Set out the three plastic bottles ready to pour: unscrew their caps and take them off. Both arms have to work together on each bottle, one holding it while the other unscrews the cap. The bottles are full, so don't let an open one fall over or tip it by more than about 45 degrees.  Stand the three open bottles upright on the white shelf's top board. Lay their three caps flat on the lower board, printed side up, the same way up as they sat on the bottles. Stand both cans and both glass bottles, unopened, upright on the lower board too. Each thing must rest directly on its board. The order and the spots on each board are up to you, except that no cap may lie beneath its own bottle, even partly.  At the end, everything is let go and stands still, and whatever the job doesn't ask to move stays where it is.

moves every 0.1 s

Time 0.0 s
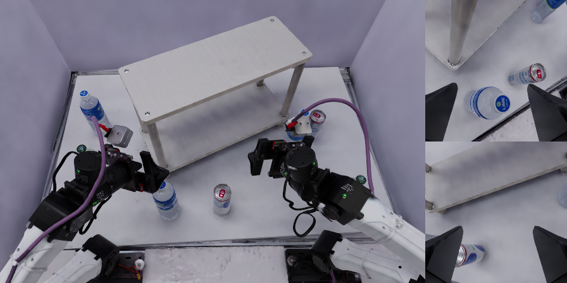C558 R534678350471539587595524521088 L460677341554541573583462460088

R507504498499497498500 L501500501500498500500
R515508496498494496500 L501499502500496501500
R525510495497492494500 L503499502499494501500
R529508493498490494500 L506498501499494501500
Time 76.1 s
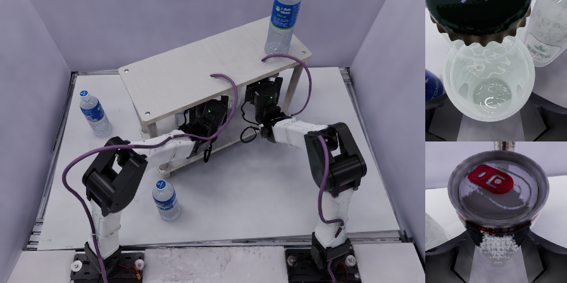C558 R541702430507517598600502492052 L495703409502534594600504497061

R499518505497497498490 L512502510503504497490
R498520504498497498490 L512504509503504497490
R499520504498498498490 L512505509504504496490
R499515503 L512501509504504496490
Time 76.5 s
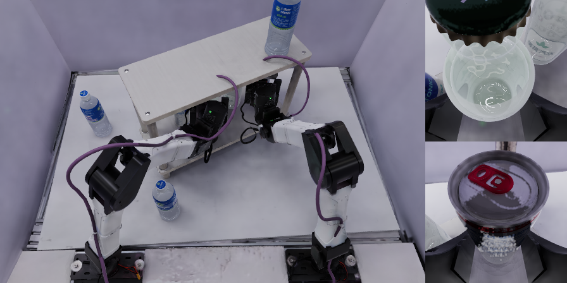C558 R541706431507519598600501493052 L495706409502535594600505496061

R499512502 L511501508504504496490
R499510502 L510503507504503496490
R499511502 L509506507504503496490
R499513501 L508507506504503496490
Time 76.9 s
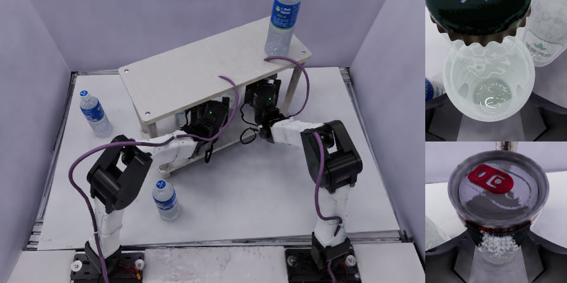C558 R541706431507519598600501493052 L496707410502533594600504496061

R500513500 L508507505503503497490
R500512500 L507505504503503497490
R500511500 L507503505503503497490
R500511499 L507501505503503497490
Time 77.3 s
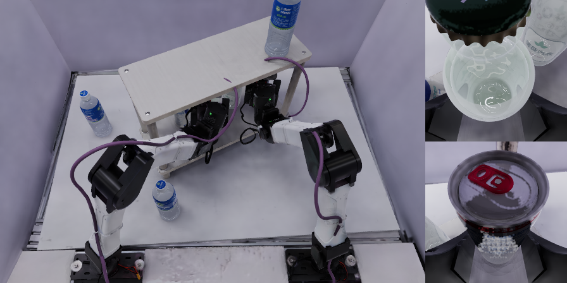C558 R541706432507518598600501493052 L496708410502533594600503496061

R500512499499498498490 L507502505503503497490
R500512499499498498490 L507502504502503497490
R500512499498498498490 L506502504502503498490
R501511498 L505501503502502498490
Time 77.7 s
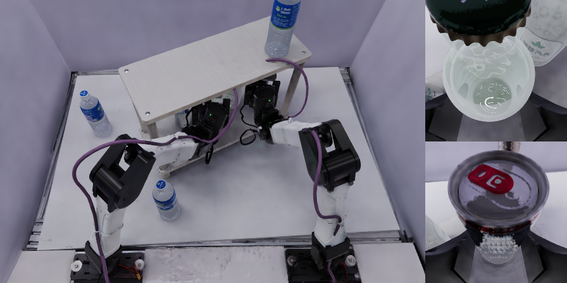C558 R541708432506518598600500494052 L497709411505532595600502494061

R501506499 L503498502
R501502499 L502497502
L501497501
hold
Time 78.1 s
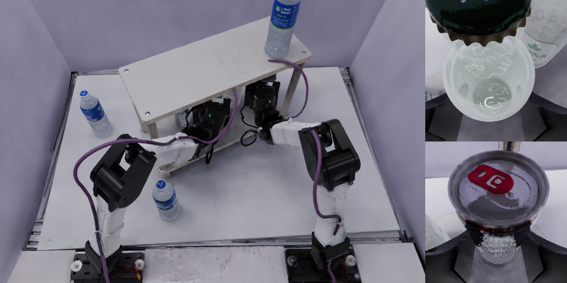C558 R541709432505519598600500495052 L498708411506531595600501494061

hold
R500500500500501500521 L499500500499500500522
R500500500500501500521 L499500500499500500522
R500500500500501500520 L499500500499500500521
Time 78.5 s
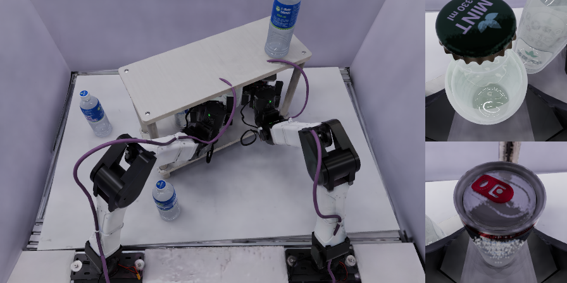C558 R541708432505517598600501495071 L499706412507527596600498494081

R501504498 L498507496496500503500
R501507497497501499500 L497511494495500505500
R501507497497501499500 L497511494495500505500
R502507498497501499500 L497511494495500505500
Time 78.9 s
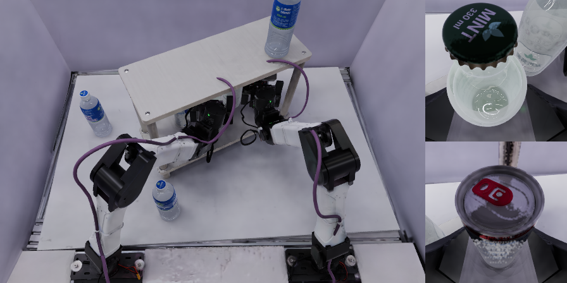C558 R541708432505516599600501495072 L499706413507527596600498494082

R502507498497501499500 L497510495495500504500
R502506498497501499500 L498508495496500504500
R501505498 L499505497497500502500
R501503499 L499502498
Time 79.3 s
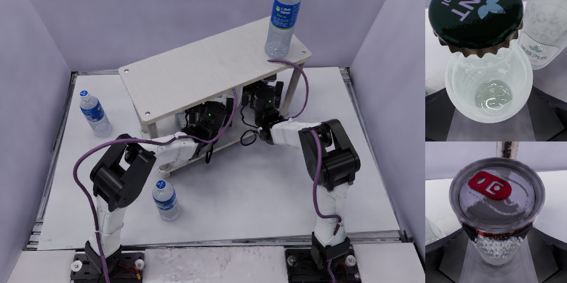C558 R541709432506519598600500494072 L498708412505531595600501494082

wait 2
L501498500
L501498500
L501498500
L500498501
hold
L500498501
L501498500
L501498500
R500497491 L500497490
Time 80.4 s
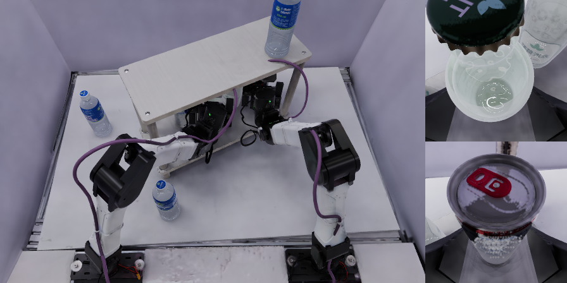C558 R541710431506519598600499494072 L498708411505531595600502494082

R500495481 L498496481501499499500
R499493467501500501500 L496497467
R497486458503500501500 L495502456500499501500
R494480468505500502500 L497507464
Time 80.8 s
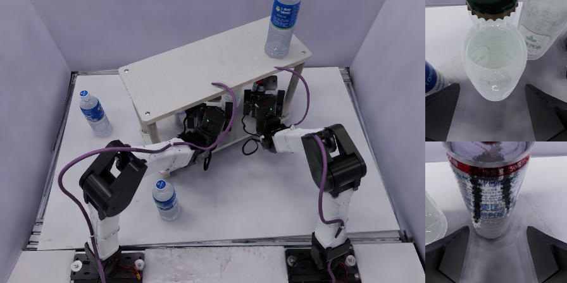C558 R542712422507523597600497494072 L497704403506529595600500494082

R490477469507498504500 L494510464498501505500
R490479467507496504500 L491511464497502508500
R490485461505495504500 L488514460496503510500
R485482459506492505500 L488512460495506513500
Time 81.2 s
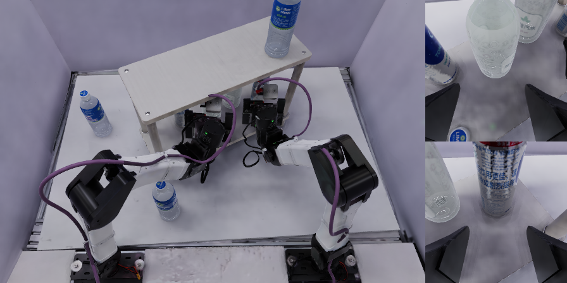C558 R540709411503520598600498498072 L496702392508529595600502491082

R481479460507489506500 L486515462494508517500
R479481457507487506500 L482520463493508521500
R482485468506489505500 L485524471493507519500
R479486468505487505500 L485523471493508520500
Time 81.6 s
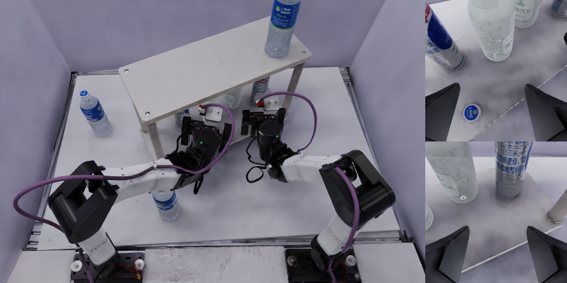C558 R536704400494516599600500506072 L494700384512531594598511484082

R478487466505486504500 L483521471492509521500
R476489457504484503500 L480519466491510523500
R479488466504487503500 L485517473492509519500
R479487467504487503500 L485515472492510520500
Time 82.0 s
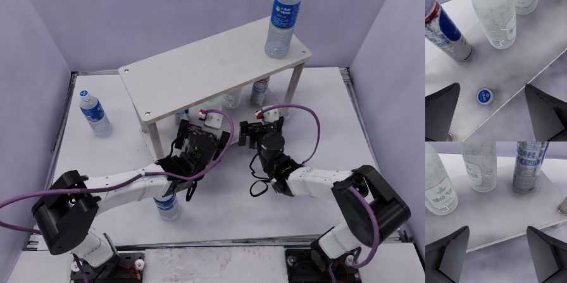C558 R531702390484514598599502516072 L491697377514534593596520478082

R480489466503486502500 L484516471491511522500
R478492457502484500500 L482515466490513524500
R482493467502487500500 L486516472491511520500
R482495466501488499500 L484514473490511521500
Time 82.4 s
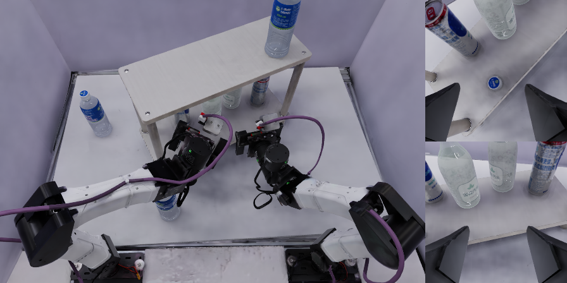C558 R527696381473508596596504527072 L488693371518537591591529470082

R482500465500488497500 L482514472489512523500
R479501457499486495500 L481510469489513524500
R479497455501487496500 L482499468490514523500
R479496457501488496500 L483492470491515522500
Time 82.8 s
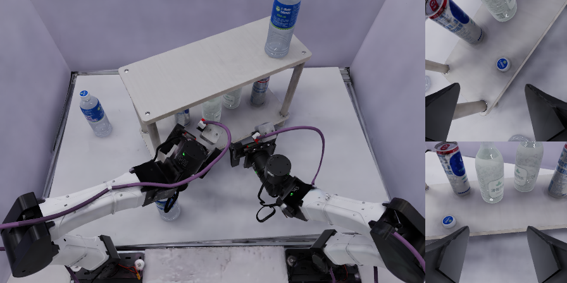C558 R519691368459504591591505541072 L482690363520546587582541459082

R481499458501490495500 L483490472491515522500
R481501461501492494500 L481492472491515523500
R481500462501493494500 L480494472491514524500
R481500463501493495500 L480495473490515524500
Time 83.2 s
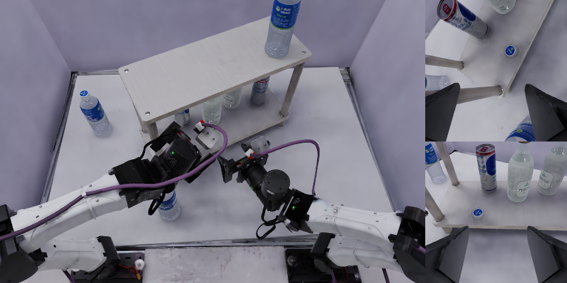C558 R510687356449502586586503551072 L478680356524551583571549449082

R489502475501496495500 L485502479491512521500
R486499478501496497500 L483501481492511520500
R481496478501496497500 L482500480492512521500
R471493471502493498500 L479494478492513522500
